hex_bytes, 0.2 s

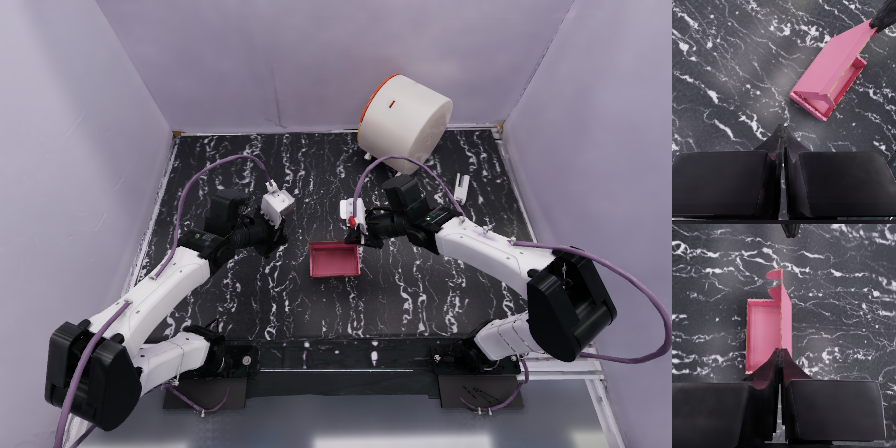R 25 713 379, -86 51 6, -5 -19 98, 1. L -128 720 388, 64 60 49, 64 -5 -77, 0. Camera 856, 0 86 51, 100 0 0

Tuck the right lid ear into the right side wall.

80D7788037577FD6F1FFF7E08108226DA8368DEFFF
